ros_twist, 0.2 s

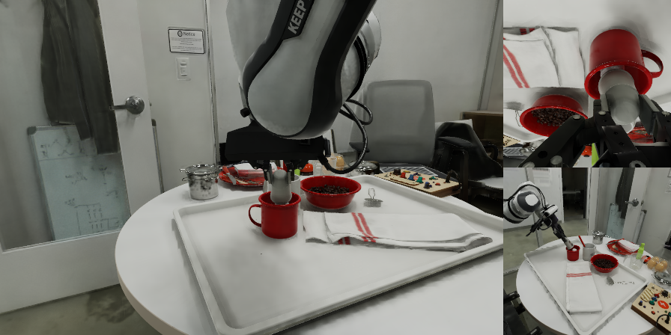R 561 193 149, 40 -36 -85, 65 76 -2, 30. Camera 117 497 310, 85 -46 -26, -48 -87 -3

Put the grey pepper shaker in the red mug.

twist: {linear: {x: -0.007, y: -0.006, z: -0.044}, angular: {x: 0.00, y: 0.00, z: 0.00}}
gripper: {position: 0.000}
